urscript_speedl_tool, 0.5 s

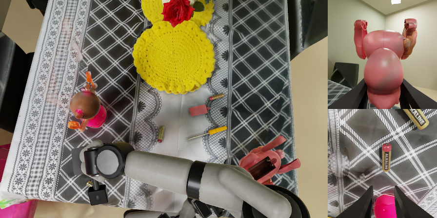R -139 736 78, -3 98 18, -99 0 -17, 27. L 216 635 19, 75 -47 47, 54 0 -84, 36. Base. Camera 804, 5 96 28, 100 -5 0

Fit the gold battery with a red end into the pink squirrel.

speedl(in_tool([0.029, 0.007, 0.071, 0.02, 0.01, 0.00]), a=5) # right
rq_move(176) # right
speedl(in_tool([0.000, 0.000, 0.000, 0.00, 0.00, 0.00]), a=5) # left
rq_move(255) # left
set_base([0.000, 0.000, 0.000])
